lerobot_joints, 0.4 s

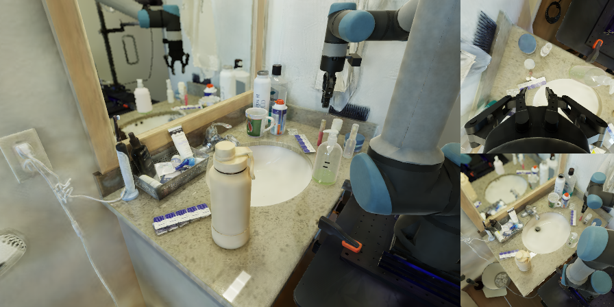R joints -234 -86 112 -116 -90 102, 389 -314 198, -1 0 -100, -40 91 0, 42. Camera 121 582 499, 53 -67 -51, -79 -62 0
{"j1.pos": -234.4, "j2.pos": -85.6, "j3.pos": 112.1, "j4.pos": -116.3, "j5.pos": -90.2, "j6.pos": 101.8, "grip.pos": 49}

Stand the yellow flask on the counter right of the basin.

{"j1.pos": -225.2, "j2.pos": -97.8, "j3.pos": 113.7, "j4.pos": -106.1, "j5.pos": -89.9, "j6.pos": 100.0, "grip.pos": 59}
